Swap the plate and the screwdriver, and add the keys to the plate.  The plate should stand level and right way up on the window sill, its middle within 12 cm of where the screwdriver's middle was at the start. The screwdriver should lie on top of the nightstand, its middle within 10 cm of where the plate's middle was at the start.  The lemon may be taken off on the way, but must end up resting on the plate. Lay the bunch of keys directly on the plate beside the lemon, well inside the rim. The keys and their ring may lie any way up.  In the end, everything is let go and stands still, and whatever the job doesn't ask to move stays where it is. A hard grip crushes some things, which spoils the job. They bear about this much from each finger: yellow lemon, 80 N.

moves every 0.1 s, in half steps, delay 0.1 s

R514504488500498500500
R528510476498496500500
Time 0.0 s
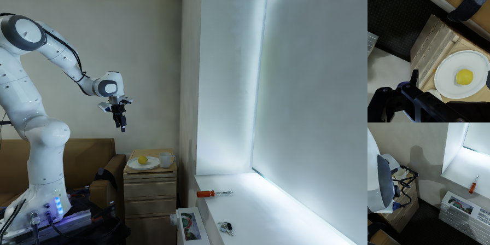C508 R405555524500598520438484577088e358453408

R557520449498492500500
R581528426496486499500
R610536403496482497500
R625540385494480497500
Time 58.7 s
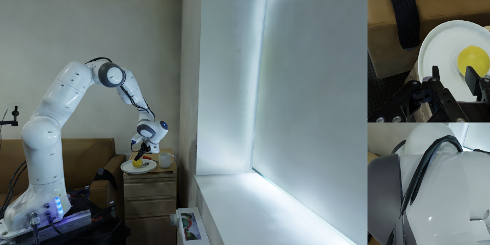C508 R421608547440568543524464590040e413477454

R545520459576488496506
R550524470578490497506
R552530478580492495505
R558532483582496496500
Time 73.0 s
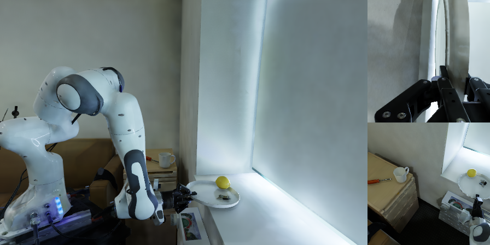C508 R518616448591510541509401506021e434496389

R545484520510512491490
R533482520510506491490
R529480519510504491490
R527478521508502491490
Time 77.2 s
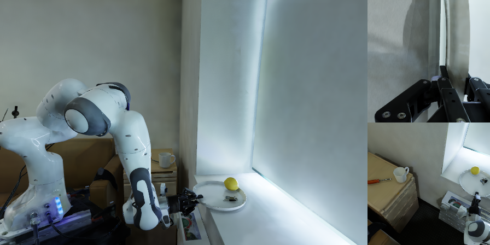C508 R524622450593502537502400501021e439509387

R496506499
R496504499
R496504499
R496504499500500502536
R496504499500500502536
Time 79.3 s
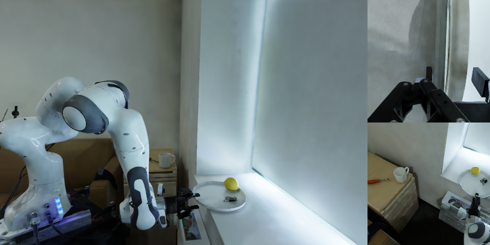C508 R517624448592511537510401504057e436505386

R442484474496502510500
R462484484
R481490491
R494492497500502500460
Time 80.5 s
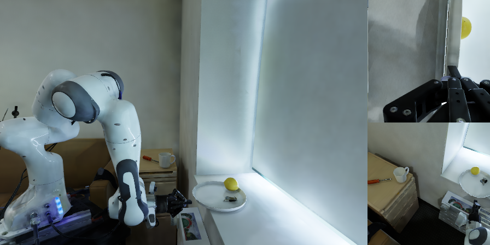C508 R511622445592515537514401505000e433499385

R503498505
R503498505
R502500502
Re499504494
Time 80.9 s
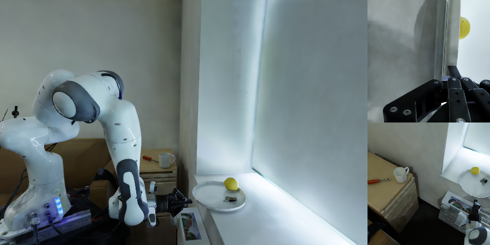C508 R511622445592514537513401505000e433499385

hold
hold
hold
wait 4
R498504500
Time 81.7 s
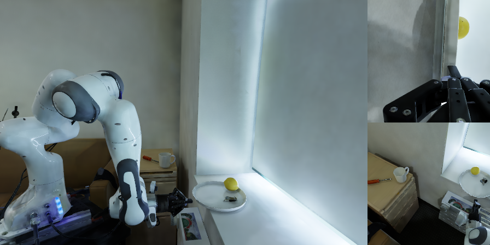C508 R511621445592514536513401505000e433499385

R497506504
R497506504
R497504504
R497504504
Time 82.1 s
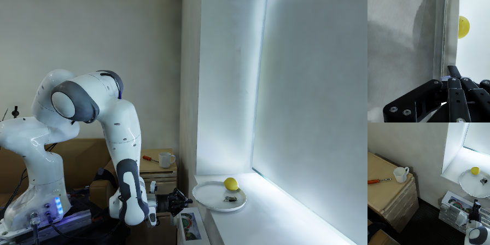C508 R511622445592514537513401505000e433499384

R498504502
hold
hold
hold
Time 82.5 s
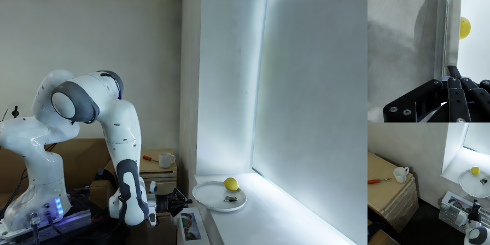C508 R511622445592515536514401506000e433499384

hold
hold
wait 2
R510498504
R517498505
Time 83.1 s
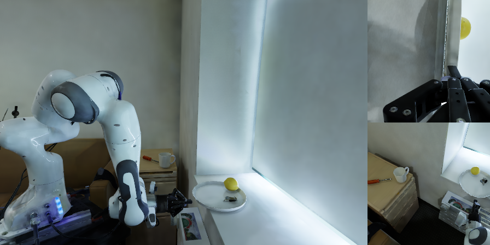C508 R511622445592514537513401506000e433500384

R531500509
R540502513
R548506516
R552508517
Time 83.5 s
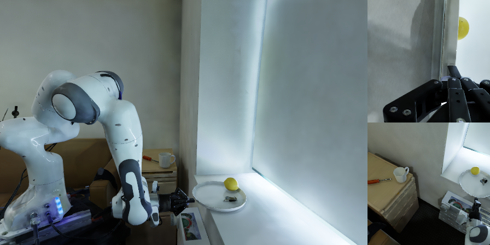C508 R515621446592513537512401506000e434500384

R554510519e514520511
R554510519e516520511
R546510518
R542510513
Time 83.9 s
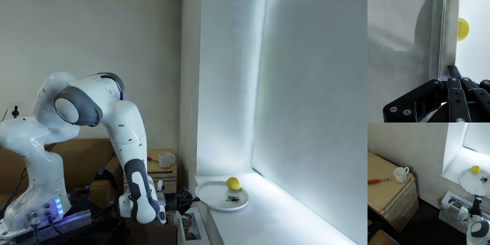C508 R521621448591513538512401506001e435502384

R537510510
R535510510
R533510512
R527510511e510516504
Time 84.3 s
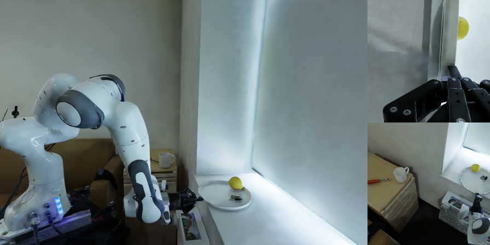C508 R525621449592513538511401506001e435504384

R526510513e508516503
R527510511
R527510509
R521510506
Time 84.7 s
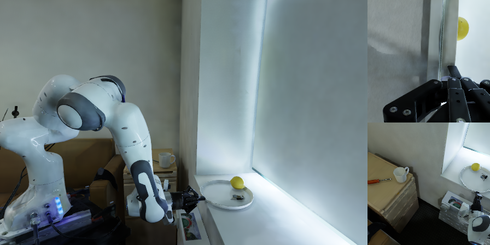C508 R527621450591513539512401505001e436505384

R515510505
R512510502
R510510502
R508510501
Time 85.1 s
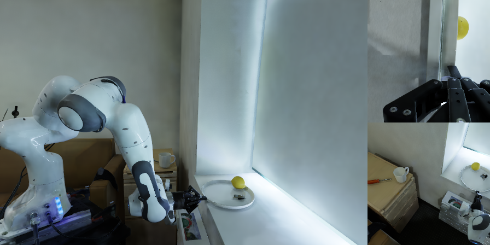C508 R529621451592513538512401505001e436505384

R506510501
R504508503
R502508502
R488504496
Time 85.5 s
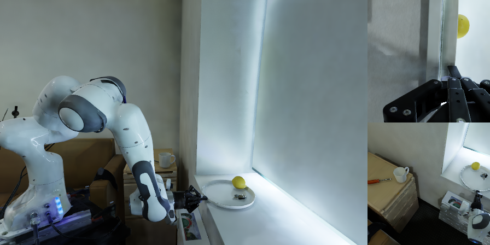C508 R529621451592513537512401505001e436506384

R473498491
R452478484500500502522
R433458477500500502522
R424426471500500500540
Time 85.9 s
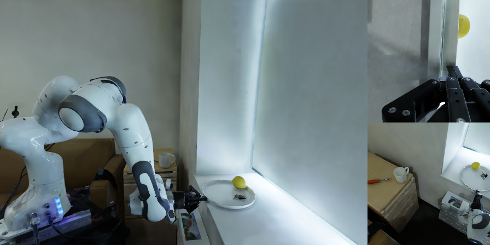C508 R527622450592515537514401505013e435504384

R426394467500500498540
R438386471499500496540
R445392477499500496540
R454420484501498496540
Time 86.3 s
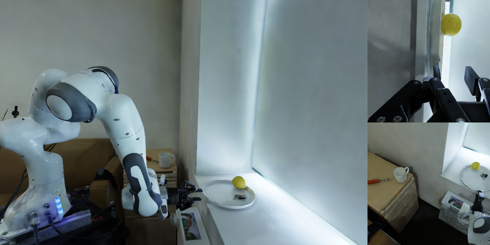C508 R521612447592515536514401506047e430496382

R461444489502498498540e462440508
R469462491504500499533
R475470492504500499524
R477474492504500499515
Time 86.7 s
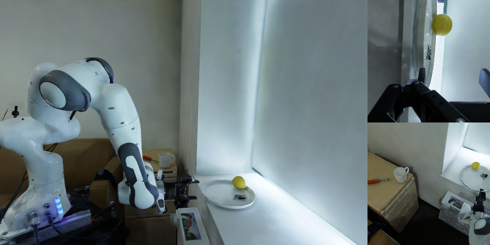C508 R519608447592515536513401507085e427491382

R479474492504500499506
R483474493
R489476494
R494482497
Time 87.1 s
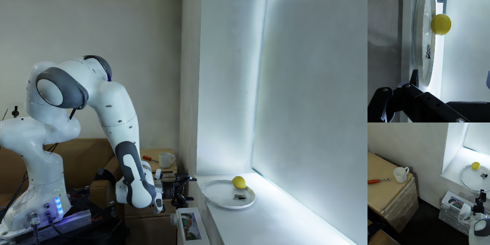C508 R517606446592515536514401506088e425489382

R498490500
R500496502
R502502502
R504504503
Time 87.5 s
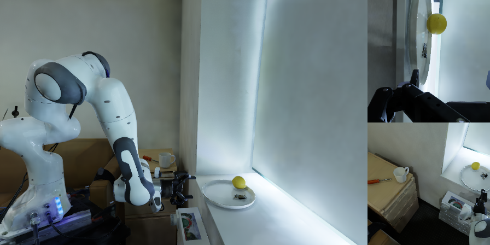C508 R516604445592514536513401505088e424487383

R504506503
R504506503
R504506503
R504506503
R504506503
R504506503
R504506503
R504504503
R504504501
hold
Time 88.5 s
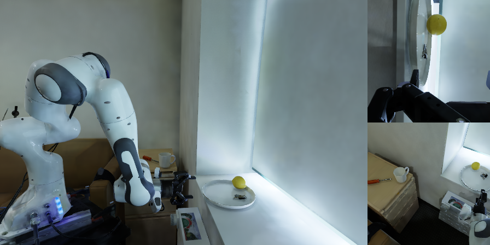C508 R517605446592514537513401504088e425488383

hold
hold
hold
hold
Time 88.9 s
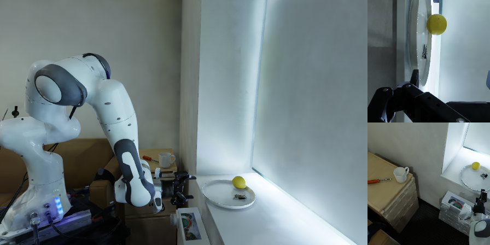C508 R517605446592513537513401504088e425488383

hold
hold
hold
hold
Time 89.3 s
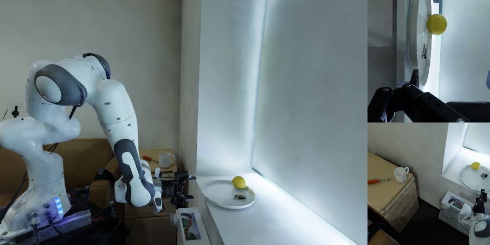C508 R517605446592514537513401504088e425488383

hold
hold
hold
hold
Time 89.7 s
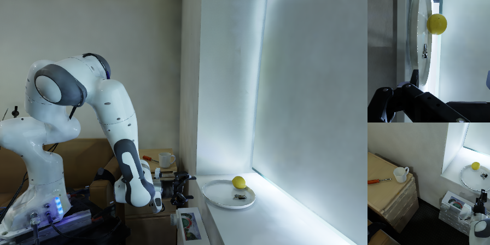C508 R517605446592514537513401504088e425488383

hold
hold
hold
hold
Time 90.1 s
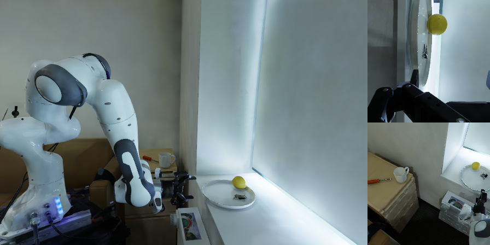C508 R517605446592514537513401505088e425488383

done
